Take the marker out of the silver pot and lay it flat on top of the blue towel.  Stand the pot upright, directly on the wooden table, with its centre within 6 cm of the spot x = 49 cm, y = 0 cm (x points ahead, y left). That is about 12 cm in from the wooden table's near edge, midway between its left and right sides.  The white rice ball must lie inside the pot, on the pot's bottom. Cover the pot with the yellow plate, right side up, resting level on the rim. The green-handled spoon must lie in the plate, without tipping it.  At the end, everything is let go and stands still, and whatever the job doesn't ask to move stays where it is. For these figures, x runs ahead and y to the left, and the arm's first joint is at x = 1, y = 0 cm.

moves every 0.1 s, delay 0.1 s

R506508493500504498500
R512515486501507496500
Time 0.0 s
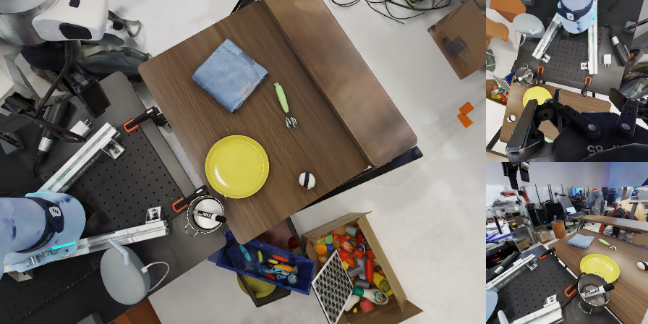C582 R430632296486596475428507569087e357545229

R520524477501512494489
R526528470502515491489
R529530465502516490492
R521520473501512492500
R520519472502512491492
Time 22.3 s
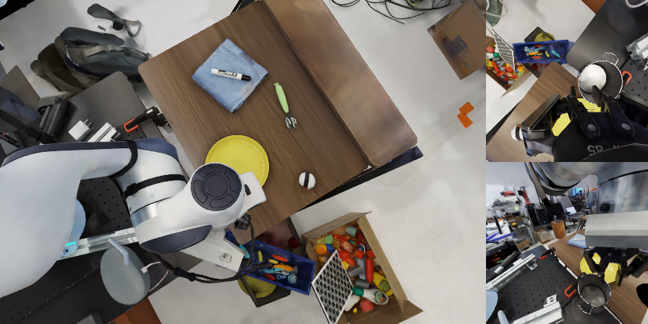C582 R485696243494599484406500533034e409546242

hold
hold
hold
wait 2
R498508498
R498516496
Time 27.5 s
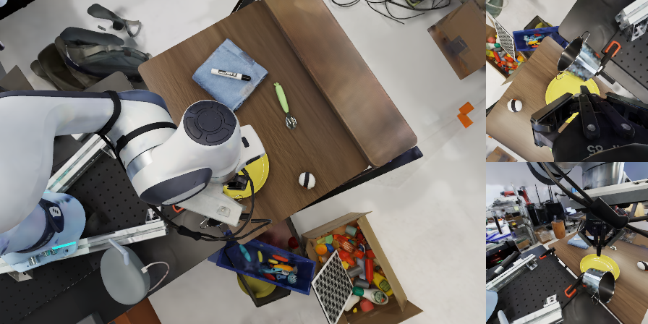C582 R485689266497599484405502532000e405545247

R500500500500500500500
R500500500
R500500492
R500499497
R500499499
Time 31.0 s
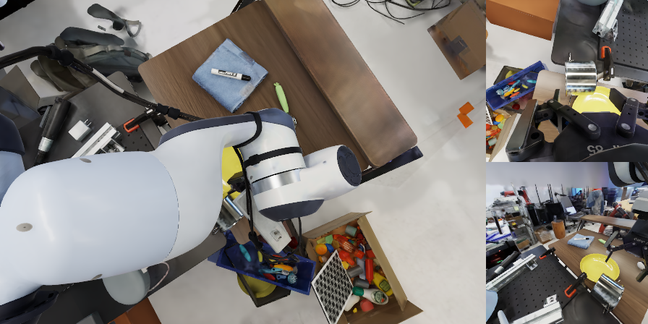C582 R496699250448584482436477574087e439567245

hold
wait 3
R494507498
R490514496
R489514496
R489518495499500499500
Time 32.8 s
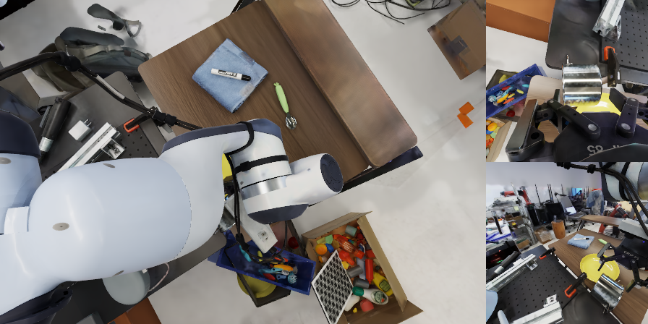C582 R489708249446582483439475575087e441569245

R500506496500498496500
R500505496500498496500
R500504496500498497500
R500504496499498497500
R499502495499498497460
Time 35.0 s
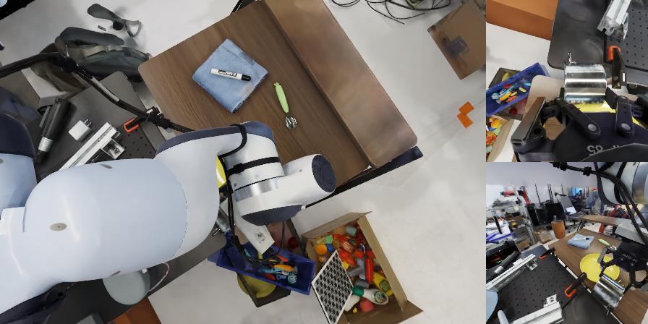C582 R489710248449584481436478574070e439567245

R503451508502498498490
R494448525504495495490
R484450542507493492490
R474464552508492492490
R471478554508492491490
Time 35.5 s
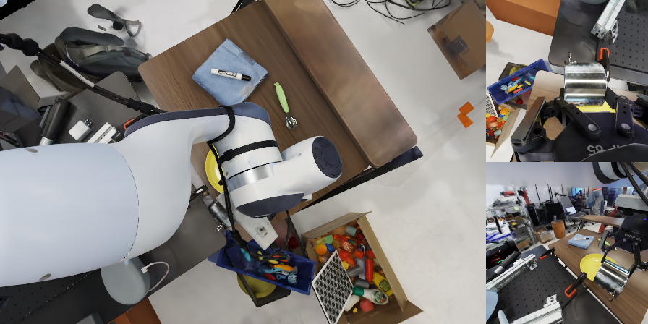C582 R491695254456588481432482571070e431559246

R471489551508492491490
R473497549508493491490
R474501548507494491490
R476502547507495491490
R476503548507495491490
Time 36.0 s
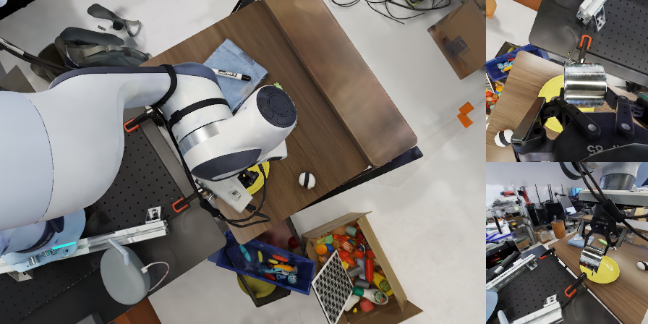C582 R483692272470594483422486561070e418551250

R477504548507495491490
R477504548506495491490
R477506547506495490490
R478507547505495490490
R479508546505495490490
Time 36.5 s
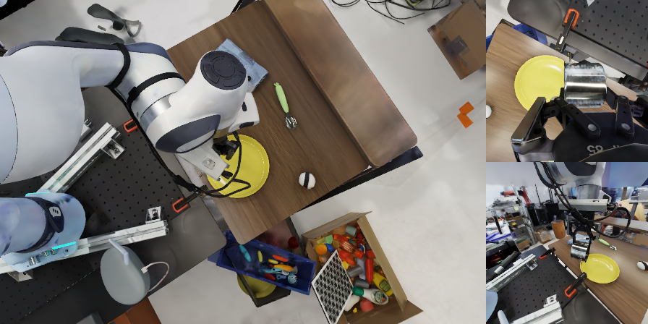C582 R475695289483598487415492553070e413549254

R480510544504494490490
R482512542503493490490
R483513540503494490490
R488510530502496493490
R491514526502496494490
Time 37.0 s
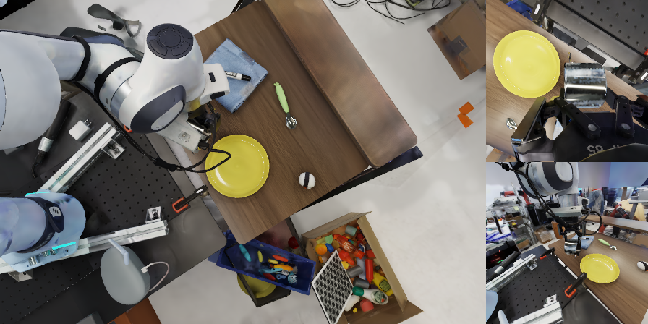C582 R467699304496599490411501545070e410549258

R495517523502497495490
R497519521502497495490
R497519519502498496490
R500515514502499498490
R502514510
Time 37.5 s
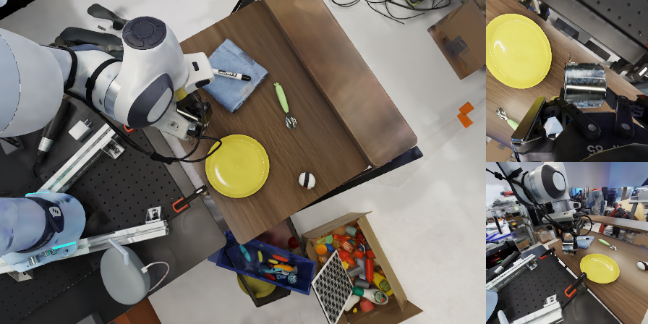C582 R463704311503600491409507541070e412550261

R505513507
R506513505
R506514506
R506512506
R506512507
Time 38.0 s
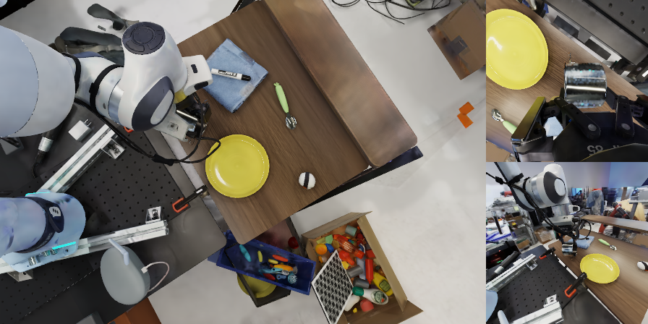C582 R462708311504600492409506540070e415552262

R507512507
R507510508
R507508508
R508506508
R508505508
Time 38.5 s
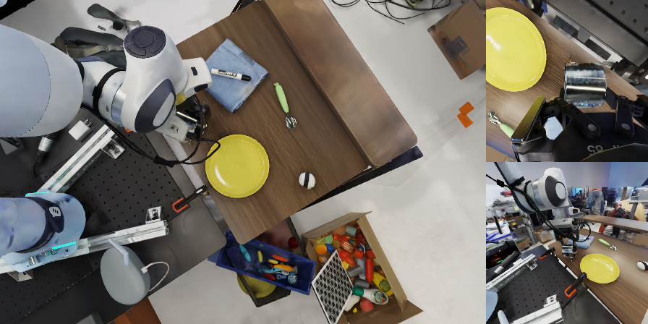C582 R462710311503600492409506541070e416553263

R508505507
R507505506
R504504504
R502502502
hold
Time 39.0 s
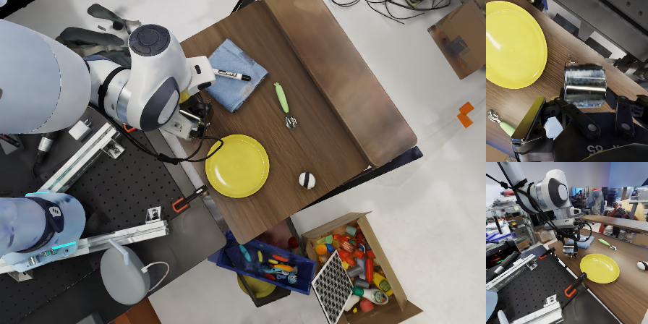C582 R464711313504600492409506541070e418554264

hold
hold
hold
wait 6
R499499499500500500517
R499499499500500500517
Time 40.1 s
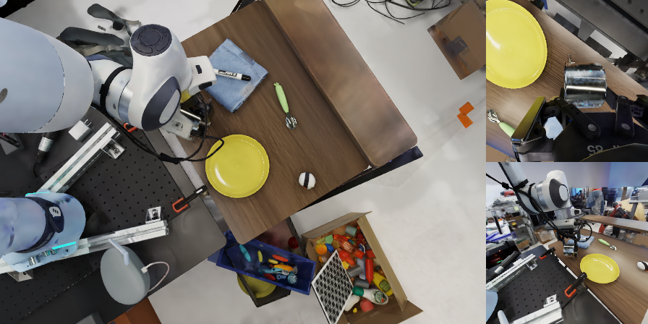C582 R464711313504600492409506541070e419555265

R499499499500500500517
R499499499500500500510
hold
R498500499
R498500499
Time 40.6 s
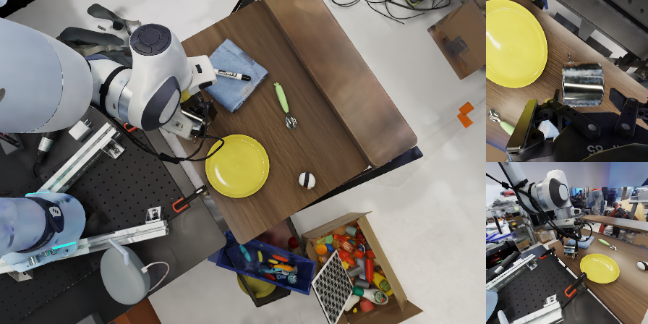C582 R464711313504600493409507541087e418554264

hold
hold
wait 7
R500488501
R499476502
R499474501500506503500
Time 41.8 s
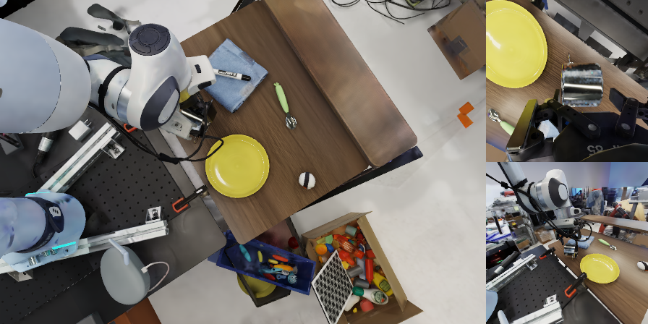C582 R464710314504600493409507541087e417554264

R500475496500512507500
R503482492500517510493
R505488491500520513493
R508493492499522514492
R509495495499522515500
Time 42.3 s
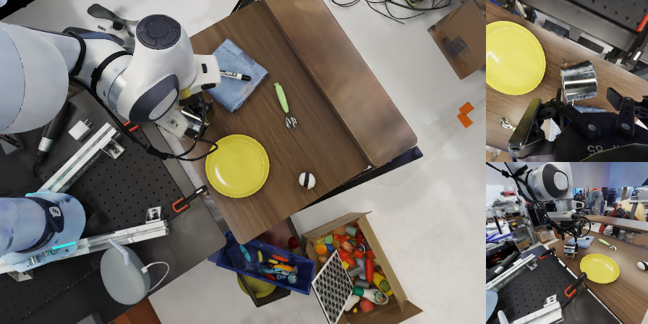C582 R464703313496600494418500558079e413551261

R510497497499522516493
R510499500499523516500
R510502501498524517494
R510504502497525517500
R511505502496525518494
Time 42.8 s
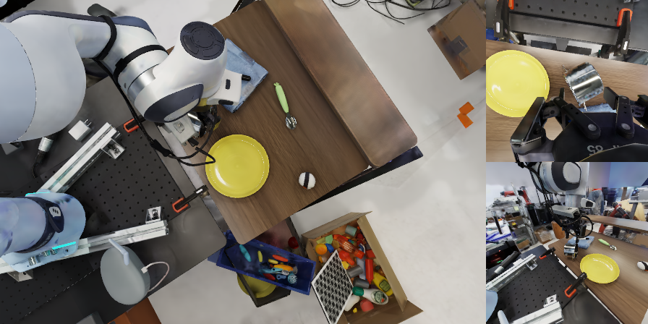C582 R467699309479598496439491579070e416552259

R512505501496525518500
R512506501495524518493
R513506500494524518500
R512506500493524518493
R512506501492524518500
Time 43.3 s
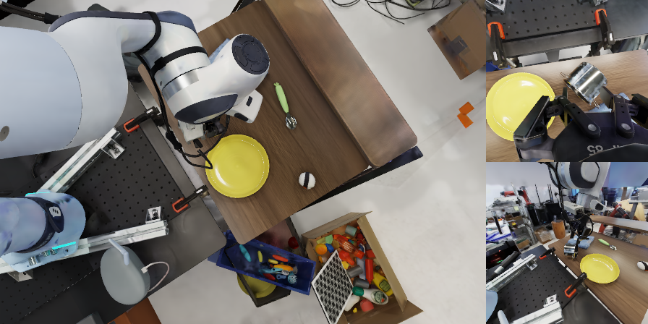C582 R470699307462592498467488594061e424556259

R512506501492524518494
R513507501491523518500
R513507500490523518492
R513508500490522519500
R513508500489522519494
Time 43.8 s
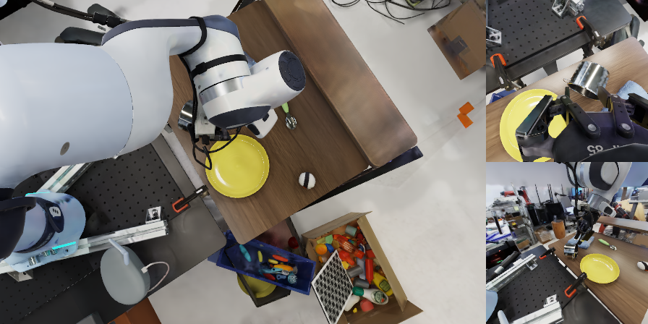C582 R473699305446584500496497600052e432563259

R513509499488522519500
R513509499487521519494
R512510499487520519500
R511511499486519519493
R511512499486519519500
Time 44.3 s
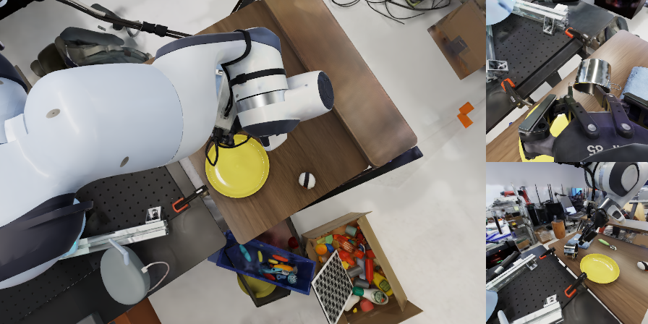C582 R476699302431573502519515597044e441572260

R509513498485519519489
R507514498484518519493
R504515499483517519494
R501516501483516519500
R498516503488511515500
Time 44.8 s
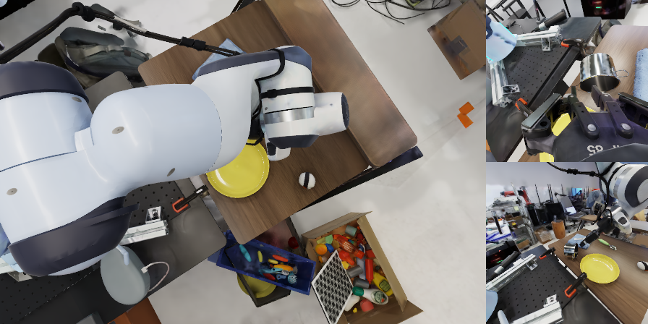C582 R477701299419559505534540585032e448584261

R497515504493507511500
R495513504496504508500
R495510504497503506500
R494509503498503505500
R494509503498503504500
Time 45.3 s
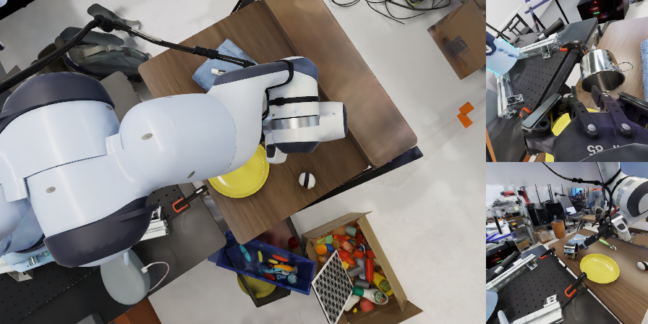C582 R476705299415552506536550579032e452590261

R495508503499503504500
R496507502499502504500
R496507502499502504500
R496506502499502503500
R497506502499502503500
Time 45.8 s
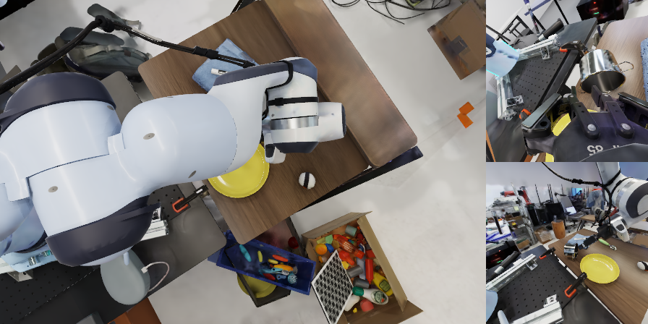C582 R475705299414551506536551578032e452591262

R497505501500501503500
R499504501
R501502501
R503500501
R503499501
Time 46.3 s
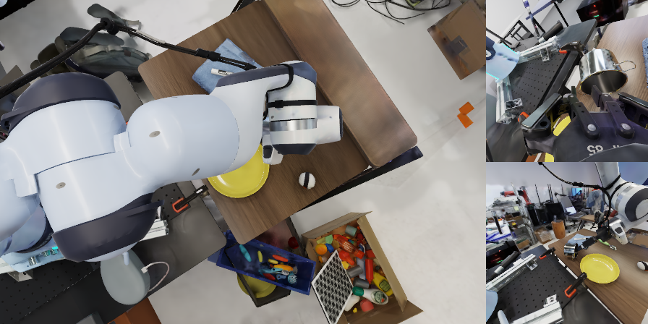C582 R474707300413549507536552577032e452593262

R502499500
hold
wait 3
R491504502498499500500
R484507504496499501500
R484507503496499501500
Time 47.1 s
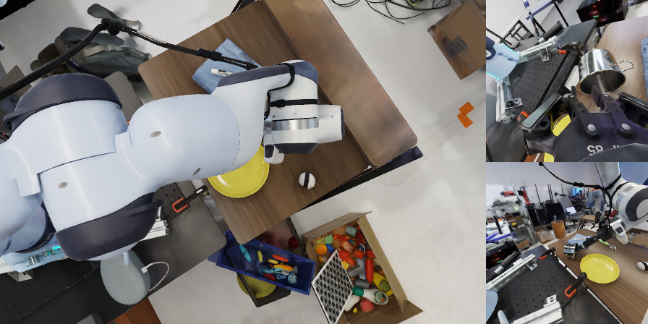C582 R474707300413548507535552578032e453594263

R481509502496499500500
R482509500
R484510499
R487509499499501497500
R488508499499501497500
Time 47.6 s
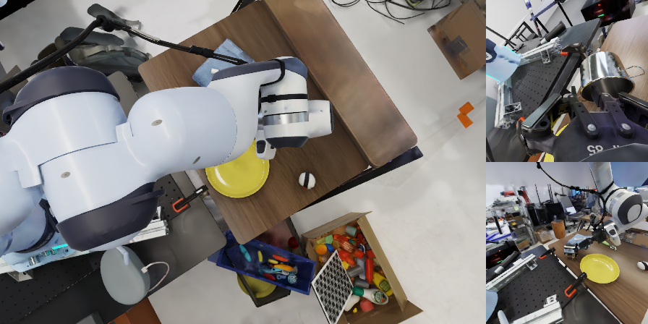C582 R468710301411546504532555577032e452594265

R489506499499501497500
R489505500500501497500
R489505501500501497500
R489504501500501497500
R491502501500501496500
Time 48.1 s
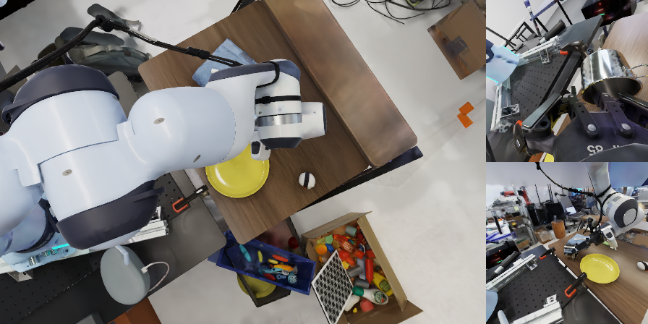C582 R465712301411546503532556576032e452594265

R494501501500501496500
R495499500500501496500
R496498500500501496500
R497498500500501496500
R497498500500501497500
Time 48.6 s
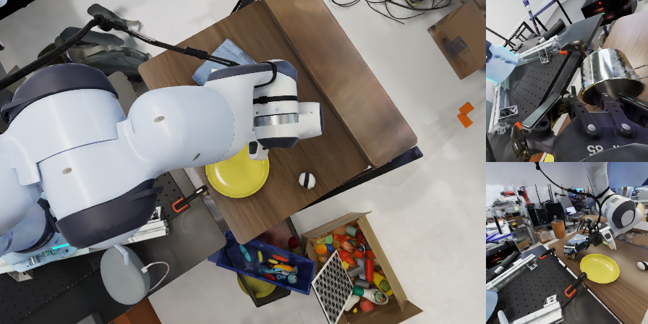C582 R464713301411546503532556576032e452594266

R496497500500501498468
R495498500500501499468
R495499500500501499471
R497500500500500500481
R498501500500500500492
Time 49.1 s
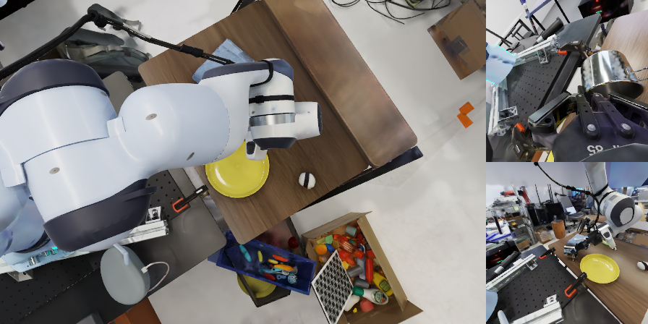C582 R463712301413549504535555576007e451590265

R500500501500500501495
R501500501501500501495
R501500501501500501495
hold
hold
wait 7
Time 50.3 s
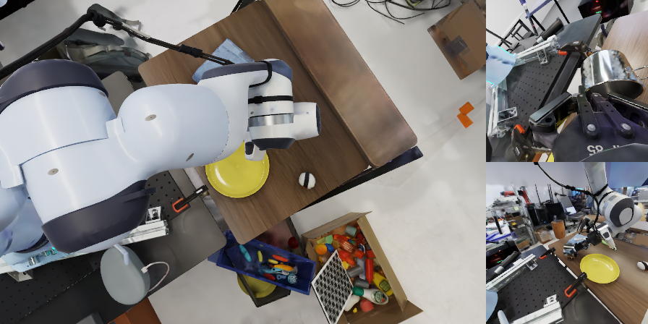C582 R463712301413549505535555576005e450590265

hold
hold
hold
hold
hold
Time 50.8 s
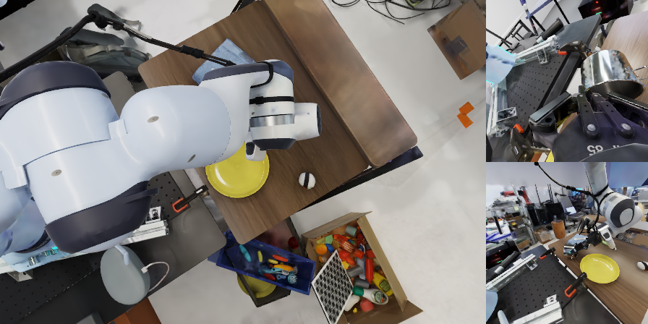C582 R463713302413548505534555576005e451591265

hold
hold
R500489499
R500478500499500499495
R500476500494500494495
R500477500488501488495
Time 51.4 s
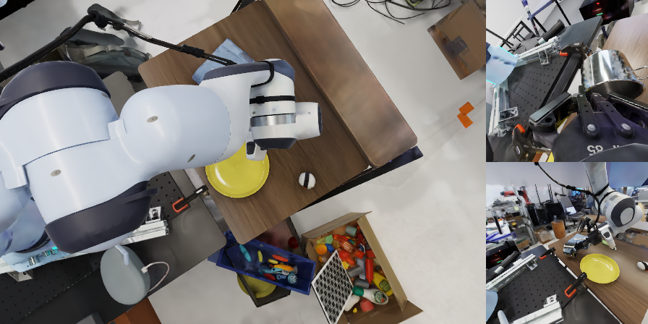C582 R463711302412548505534555576005e450590265

R497479500483501483495
R494484499479501480495
R493487495477501477495
R493489493477501476495
R493490491478501475495
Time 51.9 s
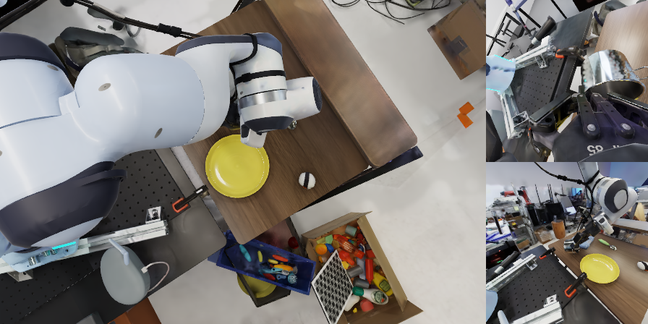C582 R465705305421561498545561565005e443579268

R494489491479502475495
R495489491479503475495
R495488491480503475495
R496489493481503474495
R496490495482503474495
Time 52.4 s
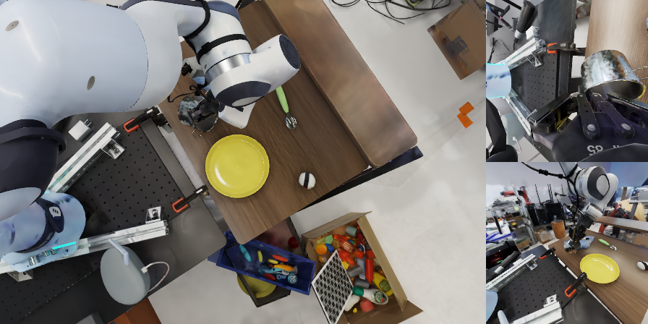C582 R463702306437576483563562547005e432568273

R496495496482504473495
R497498496483504473495
R498503495484504473495
R499505494485504473495
R501506494486504473495
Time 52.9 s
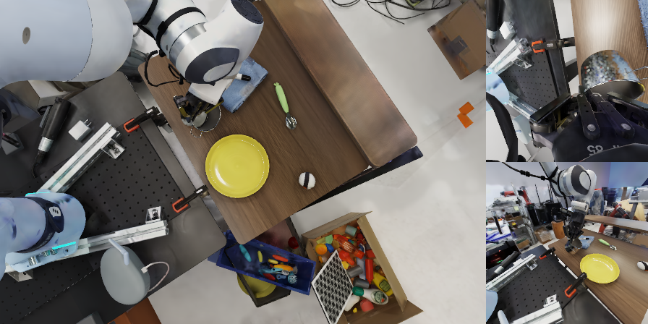C582 R462702308459585467581551529005e422562277

R502506494487504473495
R502505495488504472495
R502505495489503472495
R502504496490503472495
R502505497491503473495
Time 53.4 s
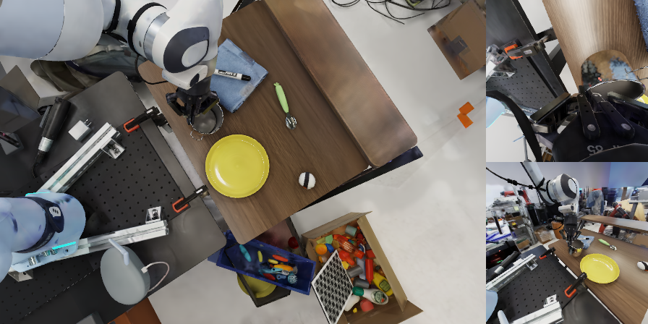C582 R462707307482586452594529516005e416562282

R503507498492502475495
R504511498494501478495
R504514499497500485495
R504515499500499490495
R505514500501498494495
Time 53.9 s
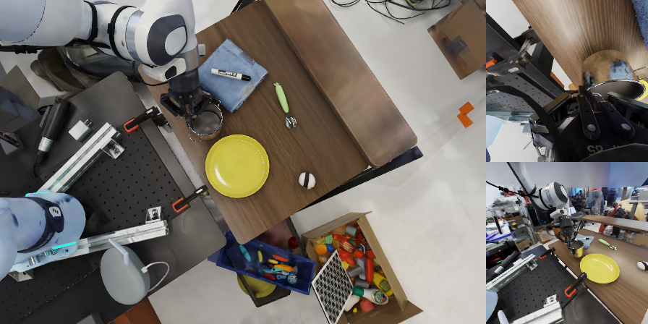C582 R462710306499582442599507509005e411563288

R506512500502498496495e491504511
R506509501502497496495e489503511
R504508503502497497495
R500509505503497498495
R500508506503498499495
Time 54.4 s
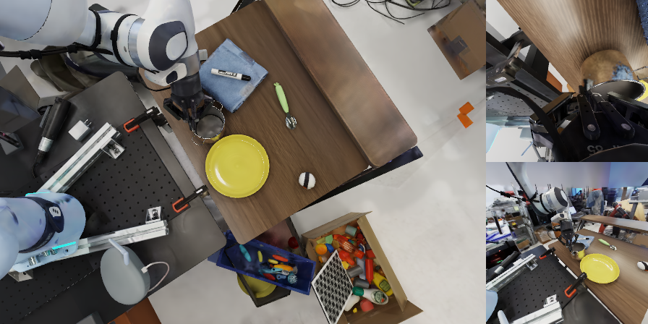C582 R463714305502581441600504509005e411566291

R500506505503498499495
R501503505503499499495e492500505
R501502506504499499495
R501501507504498499495
R501501507503497499495
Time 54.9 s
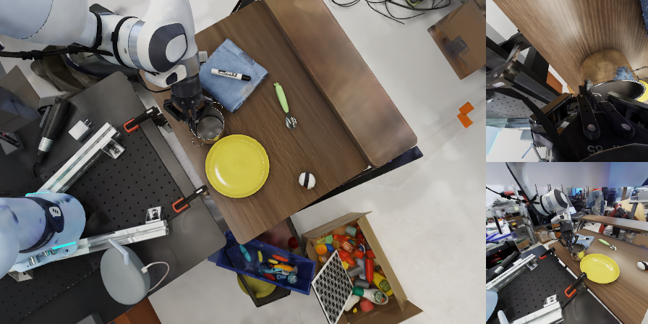C582 R463715305502581441600503509005e410567293

R500500504503498500495
hold
R498500499
R498499498
R498499498
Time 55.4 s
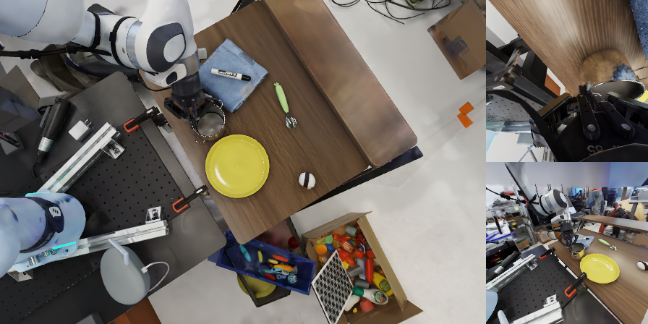C582 R463716306504582443599503511005e409567294

R498498499
R498498499
R498498499
R499498500
hold
hold
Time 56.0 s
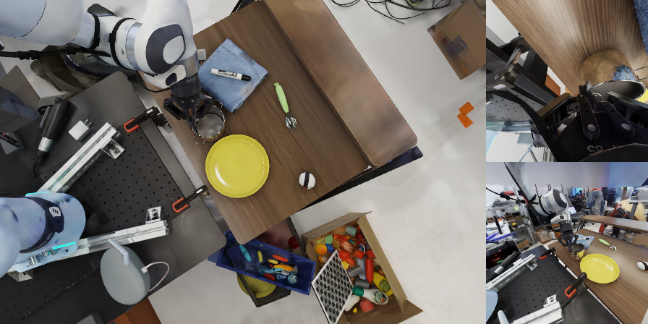C582 R463716306504582444599503511005e409566293

hold
hold
hold
hold
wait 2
R500500499499500500521
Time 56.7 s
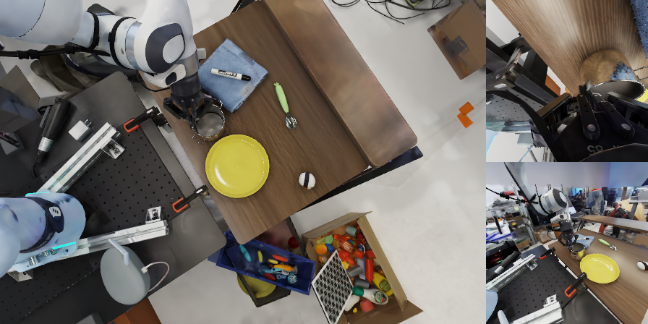C582 R463715306504583444599503511005e408566293

R500500499499500500521
R500500499499500500519
R500500499499500500510
hold
hold
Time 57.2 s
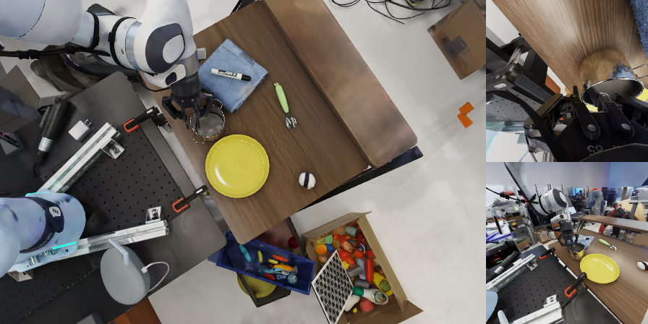C582 R463715306504583444599503511026e408566293

hold
hold
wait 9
R501490501
R501479501
R503464500501498501500
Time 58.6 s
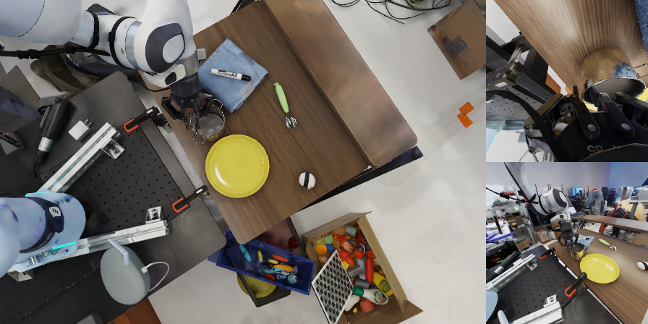C582 R463715306503582443599503510026e408565292

R505453499503495502500
R516454492506491505506
R526460484508488507506
R529470478508488508505
R534480474508487508505
